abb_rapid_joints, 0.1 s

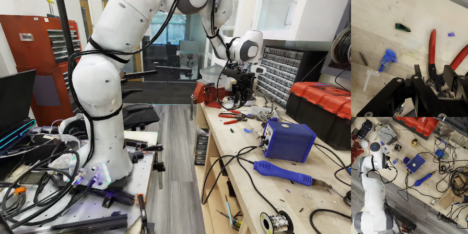R joints 22 33 13 -94 -8 127 16, 569 374 138, -2 1 -100, -36 93 2, 40. Camera 209 -479 465, 2 90 -44, 100 -1 3
MoveAbsJ [21.8,32.6,13.1,-94.3,-7.8,126.7,16.4], vmax, fine, tool0;
g_MoveTo 39.9;

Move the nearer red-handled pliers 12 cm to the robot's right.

MoveAbsJ [25.0,39.3,12.3,-88.9,-10.3,128.8,17.5], vmax, fine, tool0;
g_MoveTo 40.4;
